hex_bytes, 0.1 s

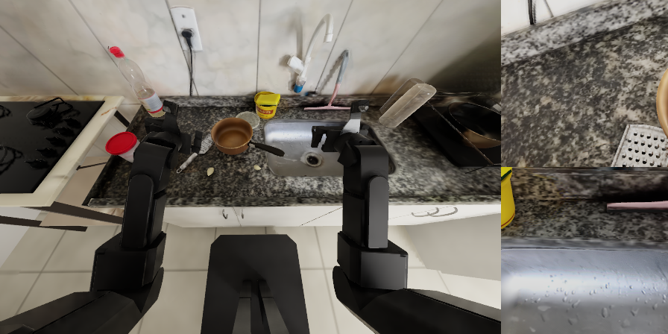R 257 332 333, -1 38 92, 100 -1 1, 99. L -218 329 336, -3 37 93, 95 30 -9, 99. Base. Camera 520, 0 87 50, 100 0 0

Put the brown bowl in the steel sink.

80080080080080080001F80080080080080080002583B7F5800
